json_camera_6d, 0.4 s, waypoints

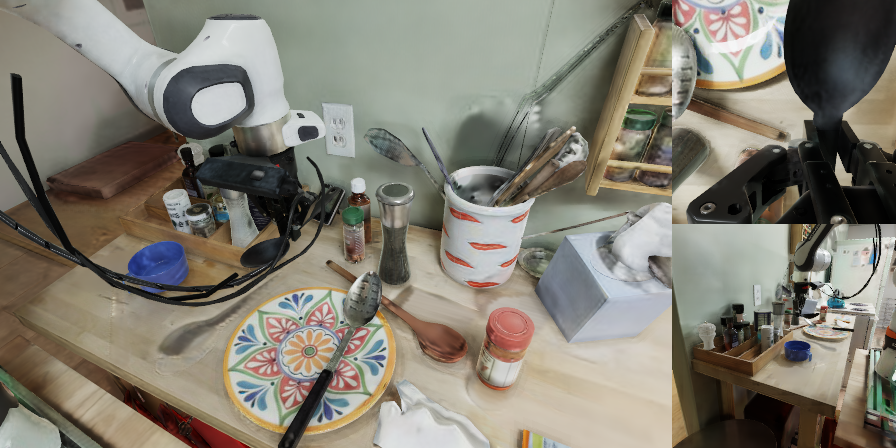R -82 13 694, 12 80 59, -87 -19 44, 20. Camera 528, -8 -81 -58
{"arm": {"position": [-0.082, 0.013, 0.694], "rotation": [-0.469, 0.573, -0.672, -0.874, -0.194, 0.445], "gripper": 0.020}}

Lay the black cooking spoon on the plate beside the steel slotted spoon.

{"arm": {"position": [-0.105, 0.065, 0.618], "rotation": [-0.432, 0.571, -0.698, -0.894, -0.171, 0.413], "gripper": 0.000}}
